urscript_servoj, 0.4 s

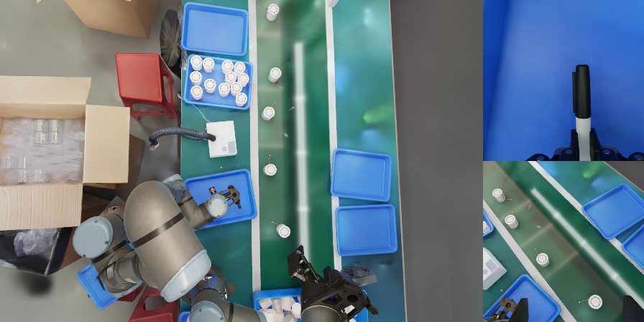R joints -71 -54 -111 -77 83 17, 376 -277 626, 49 3 -87, 0 -100 -3, 88. L joints -110 -128 -140 -2 90 7, 308 -29 40, 0 0 -100, -47 -89 0, 13. Camera 377 51 1242, 12 -5 -99, 62 -78 12
servoj([-1.2460, -0.9338, -1.9387, -1.3450, 1.4420, 0.2912]) # right
rq_move(0) # right
servoj([-1.9281, -2.2410, -2.4373, -0.0345, 1.5729, 0.1194]) # left
rq_move(217) # left

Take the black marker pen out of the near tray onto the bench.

servoj([-1.9292, -2.1446, -2.4503, -0.1183, 1.5729, 0.1182]) # left
rq_move(254) # left
